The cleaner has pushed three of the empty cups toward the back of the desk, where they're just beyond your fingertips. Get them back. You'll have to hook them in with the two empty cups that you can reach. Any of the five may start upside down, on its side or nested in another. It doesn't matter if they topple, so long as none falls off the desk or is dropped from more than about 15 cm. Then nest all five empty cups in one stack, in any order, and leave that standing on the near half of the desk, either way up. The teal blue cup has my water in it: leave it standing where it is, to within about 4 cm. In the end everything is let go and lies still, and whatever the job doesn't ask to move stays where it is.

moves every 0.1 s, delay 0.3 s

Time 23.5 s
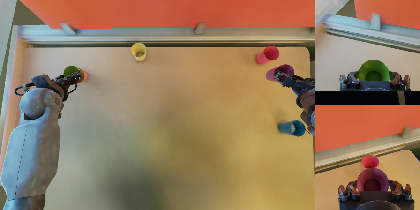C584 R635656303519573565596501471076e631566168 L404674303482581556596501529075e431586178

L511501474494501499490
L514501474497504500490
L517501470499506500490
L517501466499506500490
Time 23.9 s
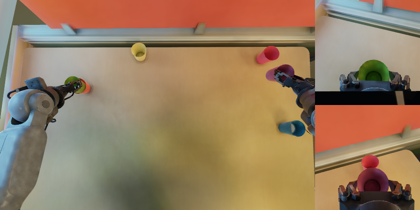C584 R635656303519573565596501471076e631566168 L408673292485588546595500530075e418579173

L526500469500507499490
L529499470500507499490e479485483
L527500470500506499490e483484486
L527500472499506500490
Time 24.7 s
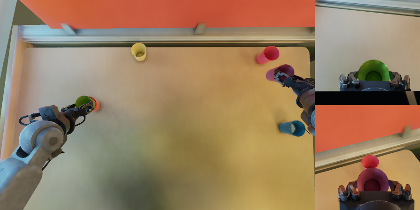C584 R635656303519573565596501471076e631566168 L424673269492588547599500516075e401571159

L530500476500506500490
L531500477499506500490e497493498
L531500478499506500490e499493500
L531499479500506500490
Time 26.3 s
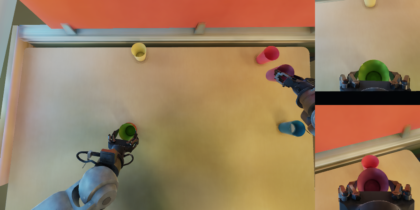C584 R635656303519573565596501471076e631566168 L475673239506588547599500486075e402570160

L535500483500506500490
L535500484500505500490
L535500484500505500490e513512510
L534500485500506500490e513514509
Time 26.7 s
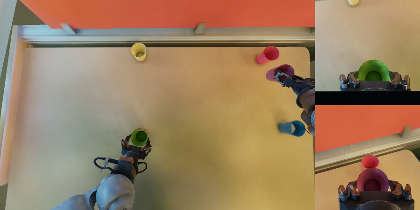C584 R635656303519573565596501471076e631566168 L488673234510588547598501478075e406572164

L535501484499506499490
L534500485500505500490
L534499486500505500490
L536500485499506499490
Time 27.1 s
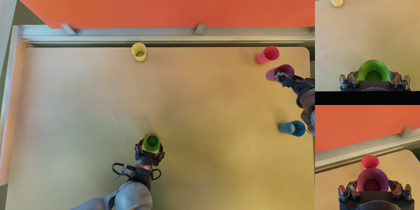C584 R635656303519573565596501471076e631566168 L502673228514588546596501471075e413575169

L523500490500504500490
L517500493500503500490e509509504
L518500493500503500490e510510504
L516500493
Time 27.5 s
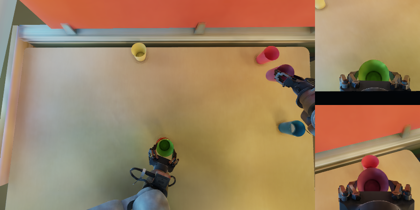C584 R635656303519573565596501471076e631566168 L515673223517588545593500464075e419577174

L509500496
L500498500
L495496502
L491488503
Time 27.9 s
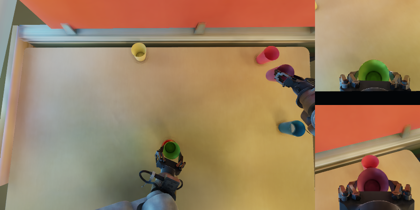C584 R635656303519573565596501471076e631566168 L520673221518588544592501462075e422579175

L492482503
L496474503
L498470501
L500474501
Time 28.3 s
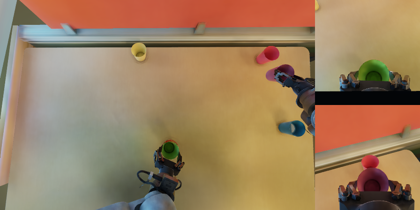C584 R635656303519573565596501471076e631566168 L518669222518588544592500462075e420577175

L500482501
L499492500
L500496500
hold
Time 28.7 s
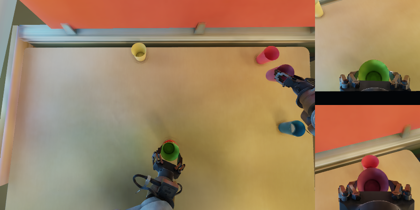C584 R635656303519573565596501471076e631566168 L517660222518588544592500462075e419573174

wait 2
R501501506502500499490 L499493500
R503502511504500498490 L499488501
R504505511504500498490 L499484502
R504505507 L500489501
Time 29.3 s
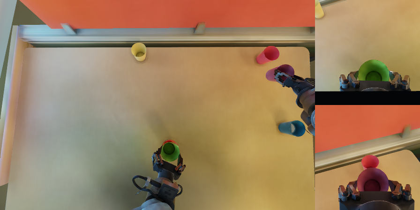C584 R635656304520572566596501471076e631567169 L517658222518588544592500462075e418572174

R505504508503500499490 L498494506
R506503512505500498490 L495496510501499500490e499488500
R506506512505501498490 L493495514e499487500
R505506512505500498490 L492496514501498500490
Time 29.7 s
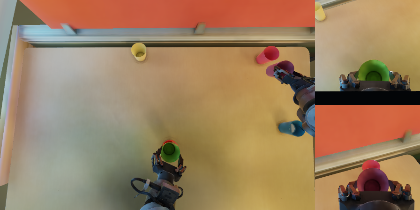C584 R636656308520568570596501471076e628569170 L517654223518588544592501461075e418569174

R505506512505500498490 L492497513
R506505510503501498490 L494498511501499500490
R504505509503500499490 L494499512501498500490
R503503510504500499490 L494500513501498500490e500492501
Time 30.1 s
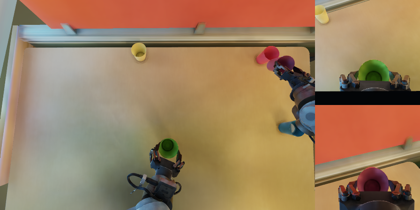C584 R638657314522561576596501471076e626572172 L515652228517587545593501463075e417566174

R506504508503500498490 L493501515e500491500
R504504509503500498490 L493501515502498500490
R504503510504501499490 L493502515
R504505509504500499490 L493502513501498500490
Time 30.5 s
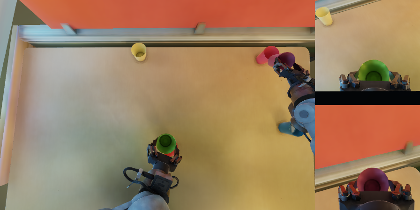C584 R639658318523557579596501471076e622576174 L512652233517587547594501465075e417565174

R504505509503500498490 L491503514
R505504507503501498490 L493503512501498500490e500493500
R502503507 L492503513e501492501
R502503505502500499490 L493501513501499500490
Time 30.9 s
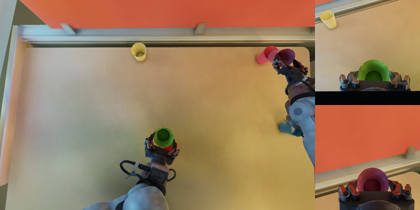C584 R641659322524552582596501471076e618579176 L510652238516586549594501467075e417564174

R503502505 L492501515
R503503504502500499490 L492502514501498500490
R503502505 L491502515501497500490
R502504504501500500490 L493503514
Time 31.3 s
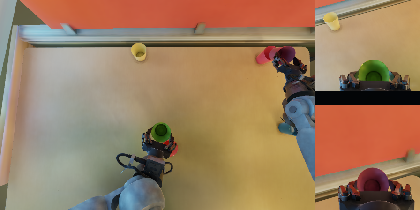C584 R641659325525549583596501471076e614583178 L508652243516585550595501468075e417562174

R502502505502500499490 L493503514501498500490e502495501
R503503504 L494502512e502493501
R502505501 L494501512501499500490
R501505499501501500490 L493501513501498500490
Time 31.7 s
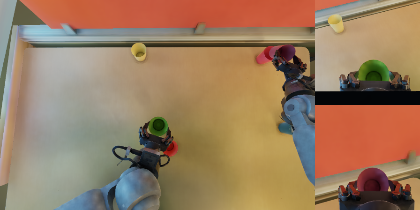C584 R642659327525546585596501471076e611586179 L505653249514584552596501471075e417562174

R501506499 L493502514501498500490
R501507499 L494503514501499500490
R501507499 L493503513501499500490
R501506499501500500490 L492503513501498500490
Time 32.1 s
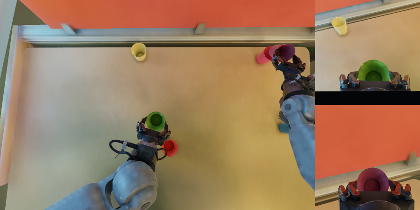C584 R642661327526545585596501471076e608588179 L503652254514583554596501473075e418561174

R501507499 L493503513e504496502
R501506499 L494503512501498500490e504494502
R501505499 L493501513
R501505498 L493501513501499500490
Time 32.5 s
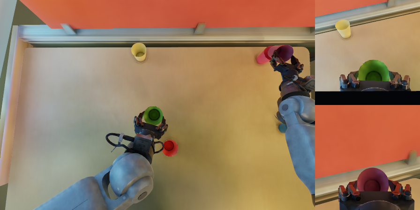C584 R642663327525544586596501471076e606590179 L500653259513583555597501475075e419561175

R501506497 L493501514502498500490
R501505498 L493502514
R502505498 L494503513501499500490
R501505498501500499490 L492503514501498500490
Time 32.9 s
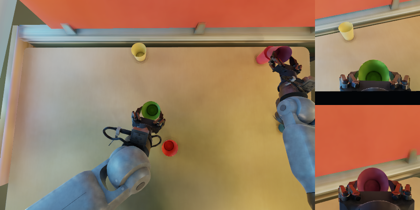C584 R641664327525544586596501471076e605592179 L497653264512581557597502478075e420560176

R501506498 L493503513
R501507497 L494503512501498500490
R501505497 L494502512
R501505497 L494503512501499500490e505497503
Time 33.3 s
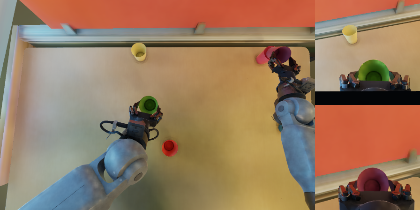C584 R641666327525543587596501471076e604593179 L495654269511581558598501479075e421561176

R502506497 L493502514501498500490e505497503
R504506496 L492502515
R502506497 L493501515501498500490
R501506497499501500490 L492502514
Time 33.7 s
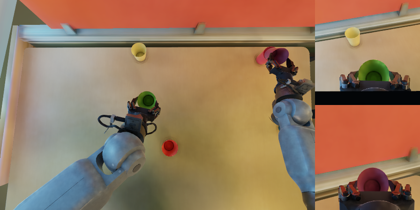C584 R641667326525543586596501471076e604594179 L493654274510580560598502482075e422561177

R501506497 L493503513501499500490
R500505498 L494502512501498500490
R501505497 L494503512
R502505497 L494502513501499500490
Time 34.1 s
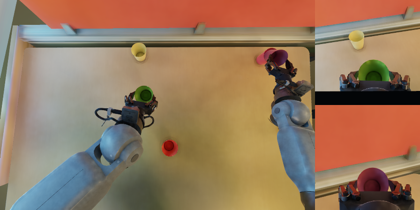C584 R641669325526544586596501471076e603595178 L490654280509579561599502483075e424561178

R502506496499500501490 L492502514502498500490
R503506496 L492503513
R503505497 L494503513501498500490
R503506496 L492502514
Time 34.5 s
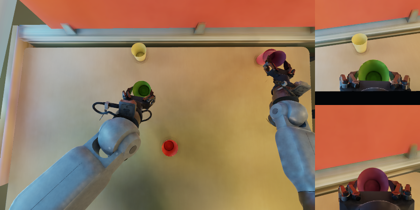C584 R640671325526544586596501471076e603596178 L488654285508578563599502486075e426562179

R502506496 L493503514501498500490
R501506497 L493502512
R504506496 L494502511501499500490
R502506497 L494502513501499500490
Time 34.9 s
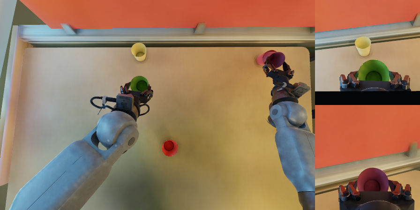C584 R640672324525545586596501471076e603596178 L485655290506577564599502488075e427563180

R501506497 L493503514501498500490
R500506497499500500490 L492503514
R501505497 L492502514501498500490
R501506496 L492502514
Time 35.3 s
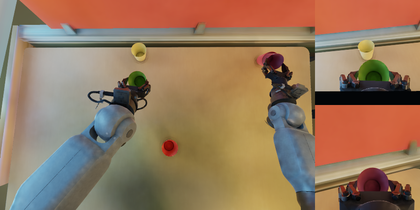C584 R640674323525545586596501471076e603597178 L483655295506576565599501490075e430564181

R501507496 L494503512501499499490
R503504496496501501490 L493502513502498500490
R503499497493501502490 L492502514e510500504
R503493501495500502490 L495502510e509498504
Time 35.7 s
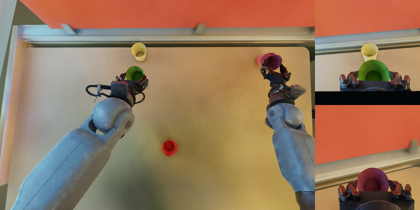C584 R640676322525545586596501472076e603597178 L481656301505575566600501491075e433566183

R504491499493500502490 L494500506
R503493494489501503490 L496500502
R501488492488501504490 L500500500
R501488490487501504490
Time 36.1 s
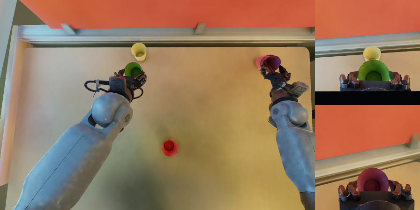C584 R639677321523556580596501471076e604593179 L478656304504574567600501493075e435566184

R503490493492500503490
R502490495494501502490
R499497488491501503490
R499493488492500502490
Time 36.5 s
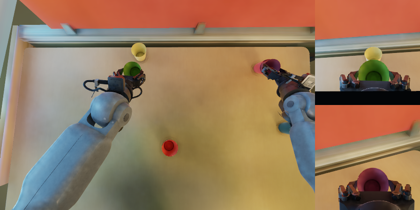C584 R638674317520569569596501471076e606587180 L478656305503574567600501493075e435566184

R500493493495500501490
R502496491495501502490 Le503495501
R501498488494501502490 Le503494501
R499496487494500502490
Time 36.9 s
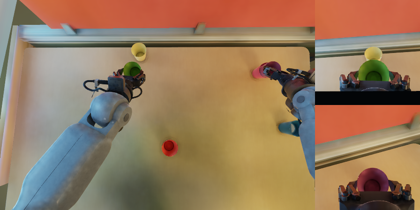C584 R636673313518577561596501471076e607583181 L478656304503574567600501493075e435566184

R499496486494500502490
R501497490496501502490
R500497490497501501490
R499499487497500501490
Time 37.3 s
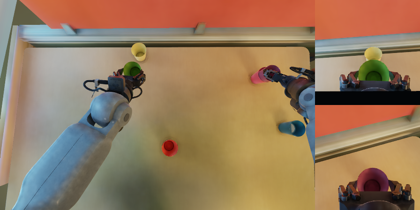C584 R635674307516583553596501471076e610580181 L478656305504574567600501493075e436565184

R498499486497500501490
R500499484497501501490
R498499485497500502490
R499498487497500501490
